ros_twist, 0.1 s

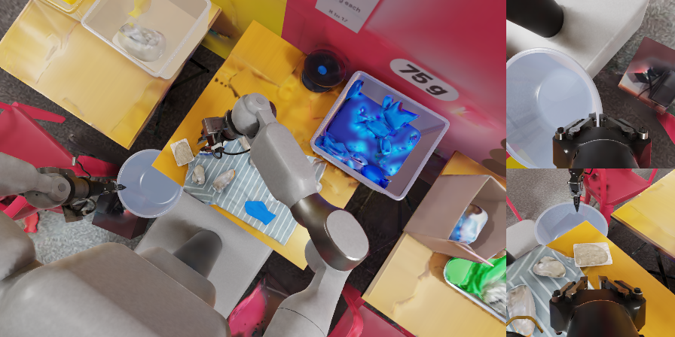R 306 193 26, -46 38 -81, 63 77 1, 18. L 36 356 -83, 16 -19 -97, -67 70 -25, 4. Camera 298 -25 972, 5 4 -100, 57 -82 0

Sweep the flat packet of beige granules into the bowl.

right_twist: {linear: {x: -0.044, y: 0.041, z: -0.014}, angular: {x: -0.01, y: 0.04, z: 0.14}}
right_gripper: {position: 0.018}
left_twist: {linear: {x: 0.082, y: -0.014, z: -0.003}, angular: {x: -0.08, y: 0.04, z: -0.09}}
left_gripper: {position: 0.000}
